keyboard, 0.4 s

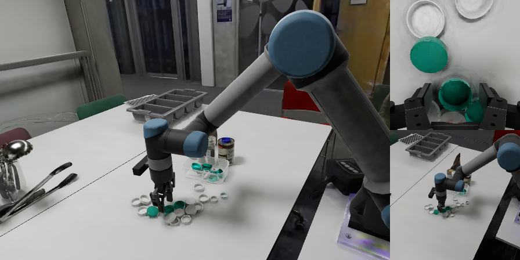R -137 581 694, 0 100 0, 36 0 93, 51. Camera 617, -3 41 91, 100 6 0

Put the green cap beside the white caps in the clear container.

> f8 x1
